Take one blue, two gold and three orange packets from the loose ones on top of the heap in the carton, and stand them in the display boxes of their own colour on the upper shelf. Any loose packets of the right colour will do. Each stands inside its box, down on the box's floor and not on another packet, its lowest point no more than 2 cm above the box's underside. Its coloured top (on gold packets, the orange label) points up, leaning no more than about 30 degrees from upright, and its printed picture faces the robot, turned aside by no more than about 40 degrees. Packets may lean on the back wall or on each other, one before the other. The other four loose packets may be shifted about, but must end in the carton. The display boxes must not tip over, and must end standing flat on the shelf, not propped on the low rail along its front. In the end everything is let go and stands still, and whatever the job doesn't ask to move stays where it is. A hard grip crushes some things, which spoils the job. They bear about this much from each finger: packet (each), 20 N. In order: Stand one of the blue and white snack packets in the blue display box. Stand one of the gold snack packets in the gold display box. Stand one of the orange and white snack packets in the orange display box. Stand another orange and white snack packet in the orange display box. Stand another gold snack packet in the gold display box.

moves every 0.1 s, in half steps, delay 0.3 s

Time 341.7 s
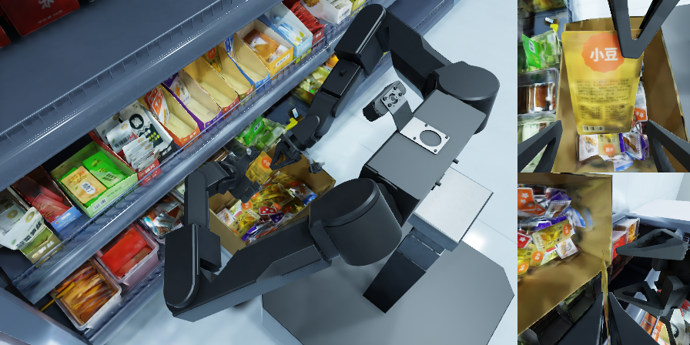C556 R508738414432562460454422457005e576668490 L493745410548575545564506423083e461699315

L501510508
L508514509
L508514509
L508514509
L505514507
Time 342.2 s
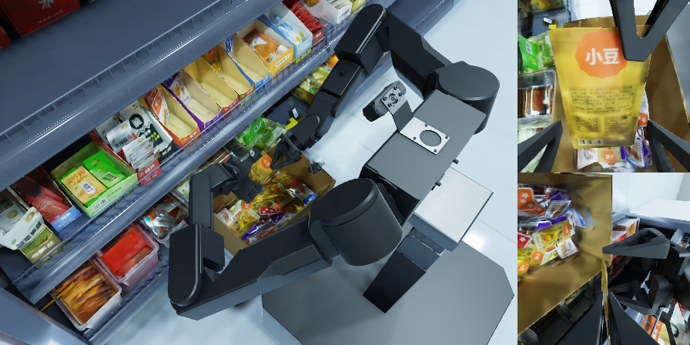C556 R508738414432562460454422457005e576668490 L495749412548575546564506423083e462702317

L503510504
L500506500
hold
hold
hold
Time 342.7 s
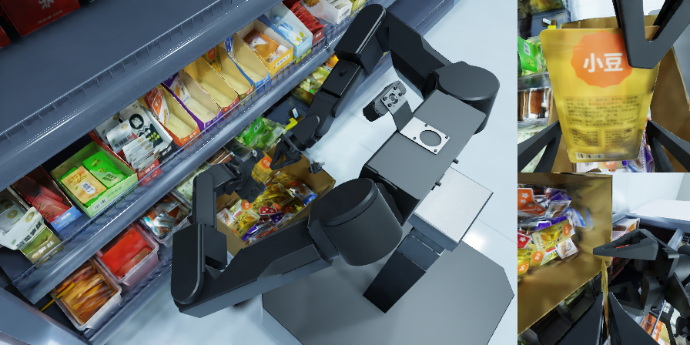C556 R508738414432562460454422457005e576668490 L496751413548575546564506423083e463704318

hold
hold
L500500502500500500495
L500500500500500500495
L500498502500500500495
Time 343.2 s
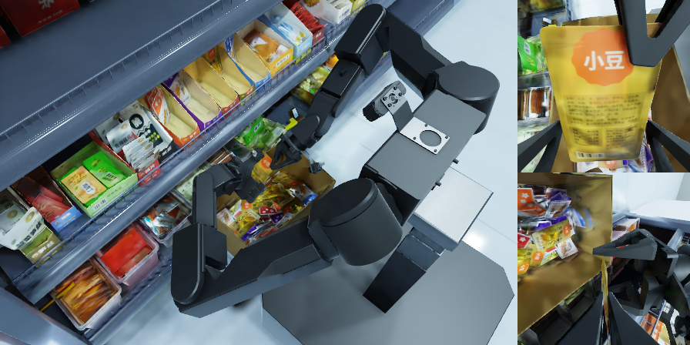C556 R508738414432562460454422457005e576668490 L496751413548575546564506423083e463704318

L500498502502500500495
L500498502502500500495
L500500500500500502495
L502500498500500500495
L502500500500500500495
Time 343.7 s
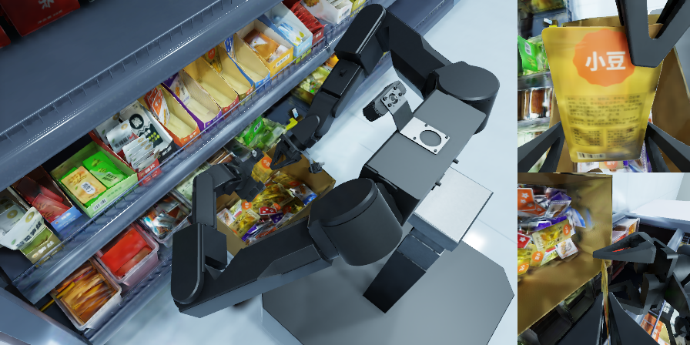C556 R508738414432562460454422457005e576668490 L496751413548575546564507423074e463704318

L504500497500502500495
L504500499500502500495
L502500500500500500495
L502498500500500500495
L502498500500500500495
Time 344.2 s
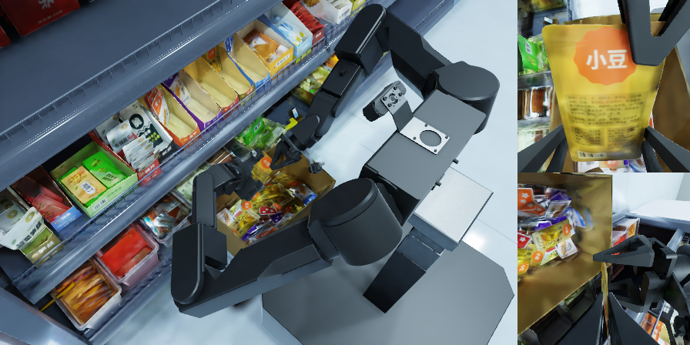C556 R508738414432562460454422457005e576668490 L496751413547575546564507424065e463704318

L500500500500500500495
L500500500500500500495
L502500500500500500495
hold
L500500500500500500507
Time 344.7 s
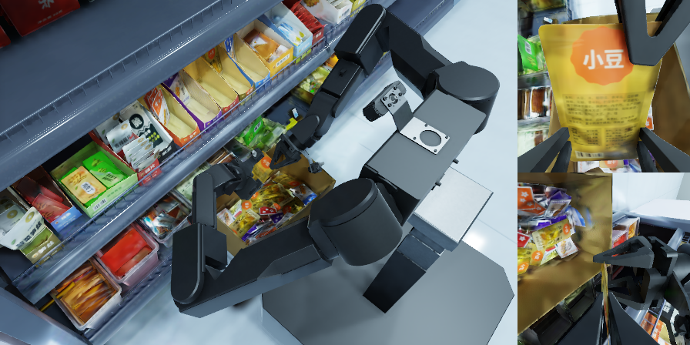C556 R508738415432562461454422458005e576668490 L496751413547575546564507424057e463704318

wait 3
R500500500500498500528
R500502500500498500528
R500500500500500500519
hold
hold
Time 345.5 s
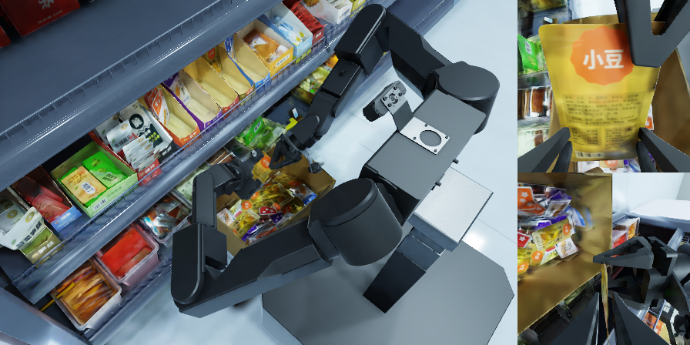C556 R508738415432562460454422458028e576668490 L496751413547575546564507424056e463704318

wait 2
R529474517
R557448533
R553442535480508500510 L509488515514506500500
R537456514457512499510e593514522 L515476530528510499500
R526478510451516497515e584538516 L523466537536510498500
